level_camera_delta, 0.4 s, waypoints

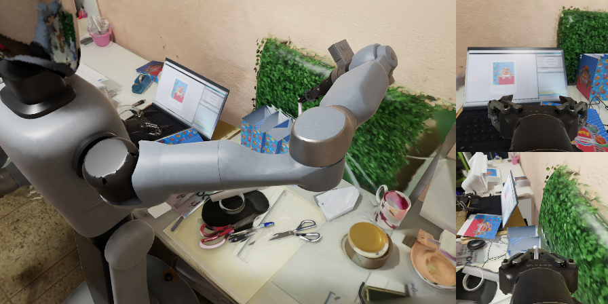R 228 642 849, -37 76 53, 81 -1 58, 8. L -239 823 978, 74 27 62, 65 0 -76, 103. Camera 957, 0 72 70, 100 0 0

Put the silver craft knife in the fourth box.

R505601489499500500492
